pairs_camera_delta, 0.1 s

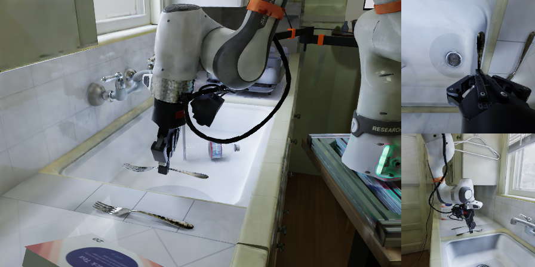R -82 78 764, -14 90 40, -23 37 -90, 6. Camera 409, 0 -92 -39

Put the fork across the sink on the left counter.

position x=-5 y=+0 z=-40 rotation rx=+1.0 ry=+2.8 rz=+0.6 grip=-6
